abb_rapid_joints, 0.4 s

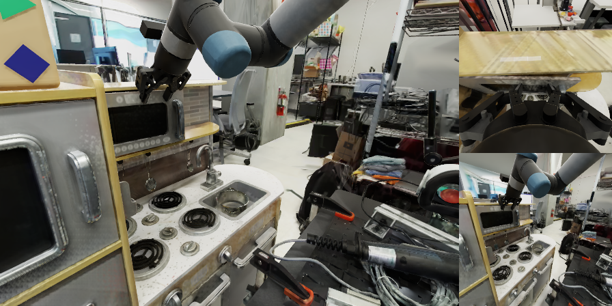R joints -187 -65 100 -166 -86 -5, 751 65 394, 66 -1 -75, -1 -100 0, 58. Camera 198 403 473, 61 -71 -35, -75 -66 3
MoveAbsJ [-186.7,-65.2,99.9,-166.0,-85.9,-4.6], vmax, fine, tool0;
g_MoveTo 57.8;

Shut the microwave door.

MoveAbsJ [-187.1,-64.0,99.2,-166.4,-84.8,-5.9], vmax, fine, tool0;
g_MoveTo 58.0;
